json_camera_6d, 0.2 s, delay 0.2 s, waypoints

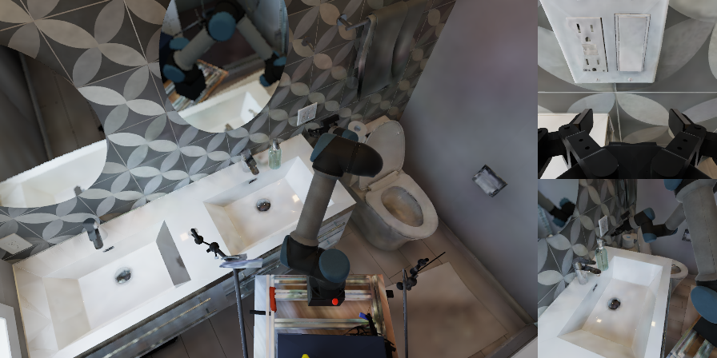R 249 -271 1796, -42 -32 85, 87 -42 27, 84. Camera 1472, 0 -53 -85
{"arm": {"position": [0.249, -0.271, 1.796], "rotation": [-0.271, -0.850, -0.452, 0.867, -0.419, 0.268], "gripper": 0.084}}

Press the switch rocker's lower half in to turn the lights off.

{"arm": {"position": [0.242, -0.288, 1.792], "rotation": [-0.267, -0.854, -0.447, 0.871, -0.412, 0.267], "gripper": 0.013}}
